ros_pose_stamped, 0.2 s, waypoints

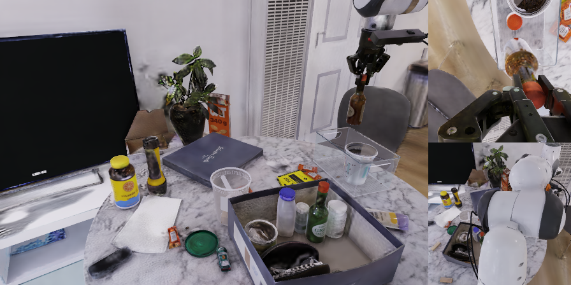R 602 -412 329, 7 -8 -99, 60 80 -2, 25. Camera 261 595 596, 65 -61 -45, -70 -72 -3
pose: {position: {x: 0.6016, y: -0.4122, z: 0.3291}, orientation: {x: 0.313, y: 0.948, z: -0.027, w: 0.045}}
gripper: {position: 0.0250}

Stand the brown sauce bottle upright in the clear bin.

pose: {position: {x: 0.6265, y: -0.4317, z: 0.3172}, orientation: {x: 0.296, y: 0.954, z: -0.013, w: 0.043}}
gripper: {position: 0.0134}
